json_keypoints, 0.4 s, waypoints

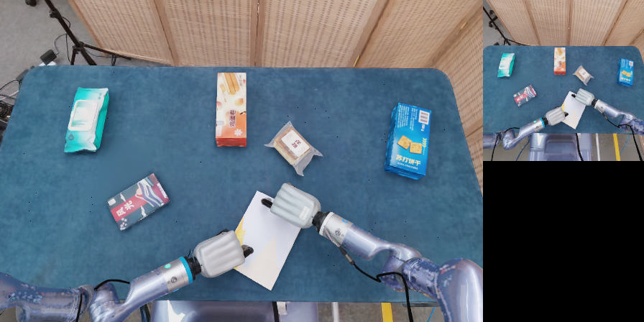R 426 -133 24, 6 19 -98, 29 93 20, 58, tips -30 83 127, -46 133 146, -40 75 88, -58 70 83, -71 71 70. L 302 3 17, 7 -17 -98, 31 -93 18, 59, tips 4 85 129, 19 138 148, 25 77 92, 37 78 76, 51 81 62. Camera 221 -24 843, 37 0 -93, 2 -100 0
{"right": {"points": [417.8, -155.7, 141.4, 414.1, -169.1, 16.0, 437.0, -96.0, 31.9], "thumb": [-30.2, 83.1, 126.7], "index": [-45.6, 132.6, 146.4], "middle": [-40.1, 74.9, 88.4], "ring": [-57.8, 70.0, 83.3], "little": [-71.1, 70.9, 70.1]}, "left": {"points": [294.1, 23.9, 135.2, 314.5, -33.5, 24.5, 290.0, 40.3, 10.0], "thumb": [4.2, 85.4, 128.5], "index": [19.3, 138.0, 147.5], "middle": [24.6, 76.9, 91.9], "ring": [37.3, 78.2, 76.2], "little": [51.0, 81.2, 62.5]}}

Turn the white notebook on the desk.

{"right": {"points": [425.3, -150.0, 145.9, 421.1, -164.5, 20.7, 444.3, -91.8, 35.6], "thumb": [-30.1, 83.5, 126.3], "index": [-45.6, 132.1, 146.3]}, "left": {"points": [286.3, 24.7, 143.6, 306.2, -33.0, 33.3, 280.8, 38.6, 18.4], "thumb": [4.2, 85.3, 128.6], "index": [19.3, 138.2, 147.5]}}
